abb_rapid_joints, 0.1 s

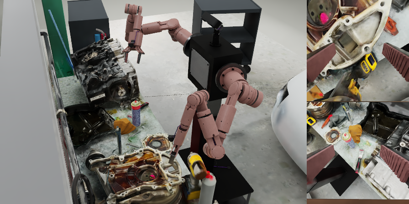R joints -26 51 92 -117 89 122 32, 384 -228 345, 34 49 -80, 67 -72 -15, 81. L joints -119 -65 100 -140 -49 137 -21, 389 451 165, 26 1 -96, -62 -77 -18, 81. Camera 860 1474 1263, -28 -78 -56, -94 34 0
T_ROB_R: MoveAbsJ [-25.5,51.5,91.9,-116.7,88.7,122.3,31.8], vmax, fine, tool0;
T_ROB_R: g_MoveTo 81.1;
T_ROB_L: MoveAbsJ [-119.4,-64.5,100.4,-139.6,-48.5,136.7,-20.6], vmax, fine, tool0;
T_ROB_L: g_MoveTo 81.4;

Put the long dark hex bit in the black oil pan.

T_ROB_R: MoveAbsJ [-19.7,59.4,80.7,-107.4,90.4,118.2,34.6], vmax, fine, tool0;
